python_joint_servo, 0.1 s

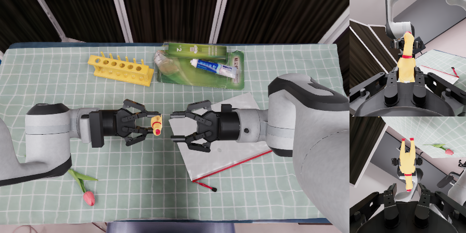R joints 34 17 -36 -136 90 78 -50, 438 3 252, -9 100 0, -82 -7 -56, 50. L joints 23 20 -14 -137 -84 93 145, 464 67 204, 9 -100 -1, -83 -7 -56, 32. Camera 236 -8 845, 36 3 -93, 7 -100 0
right.servo_j([0.597, 0.302, -0.622, -2.378, 1.572, 1.369, -0.871])
right.gripper.move(0.050)
left.servo_j([0.400, 0.354, -0.244, -2.391, -1.460, 1.621, 2.537])
left.gripper.move(0.032)

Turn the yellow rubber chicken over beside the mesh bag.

right.servo_j([0.621, 0.294, -0.602, -2.387, 1.603, 1.399, -0.870])
left.gripper.move(0.000)
